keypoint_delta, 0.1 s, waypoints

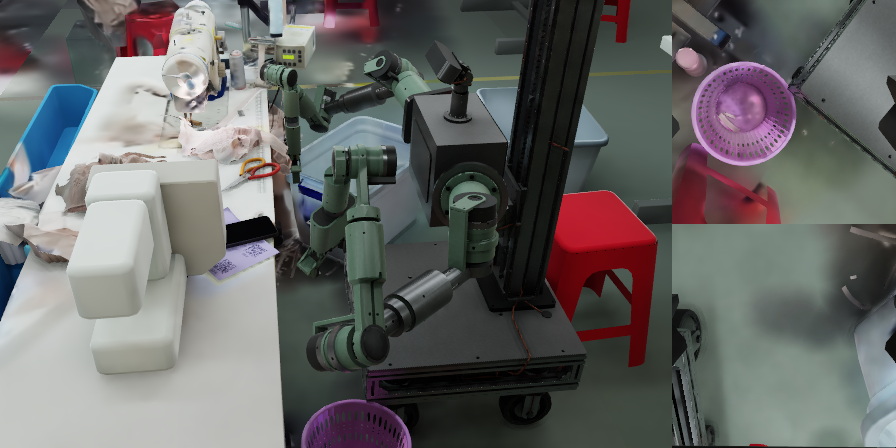R -130 1139 1936, 2 100 -3, -12 3 99, 75. L -16 884 1153, -7 92 38, 70 -23 68, 75. Camera 892, 0 56 83, 100 0 0

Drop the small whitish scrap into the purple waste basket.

R500500500499499500499499500 L454481542510498499498498513
